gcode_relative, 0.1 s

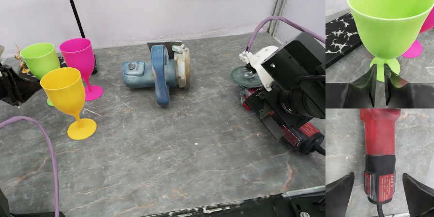R 197 -257 88, 73 -13 -67, 30 -82 49, 80. L 374 364 85, 85 -51 -12, -51 -86 -2, 13. Camera -144 24 441, 73 -2 -68, -6 -100 -4

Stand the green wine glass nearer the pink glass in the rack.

T1 G91 G1 X0.0 Y0.0 Z0.0 A0.0 B0.0 C0.0 S80.1
T2 G91 G1 X-1.1 Y-1.0 Z-7.8 A-0.7 B0.0 C-1.2 S42.4
